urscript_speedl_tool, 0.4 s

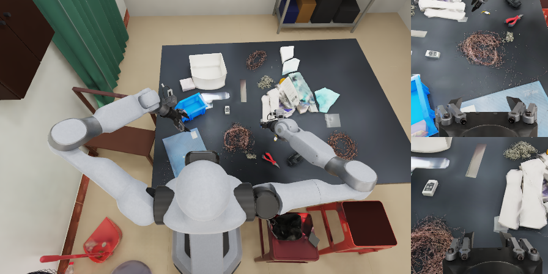R 338 1130 674, -11 80 59, 99 1 16, 48. L -101 1008 594, 54 84 6, 11 0 -99, 82. Camera 1231, -1 89 46, 100 1 0

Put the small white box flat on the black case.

speedl(in_tool([0.129, -0.209, 0.095, -0.11, -0.16, 0.18]), a=5) # right
rq_move(119) # right
speedl(in_tool([0.000, 0.000, 0.000, 0.00, 0.00, 0.00]), a=5) # left
rq_move(19) # left
